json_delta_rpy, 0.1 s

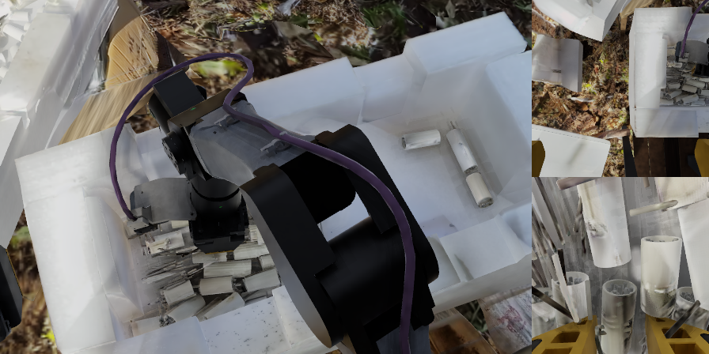R 401 -42 21, -2 9 -100, 98 -19 -4, 27. L 279 193 377, 47 -1 -88, 0 -100 2, 93. Camera 67 8 887, 40 -14 -91, -33 -94 0

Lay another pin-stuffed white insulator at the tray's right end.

{"right": {"position": {"x": 0.7, "y": 0.4, "z": -0.8}, "rotation": {"roll": -0.1, "pitch": -0.1, "yaw": 0.2}}}
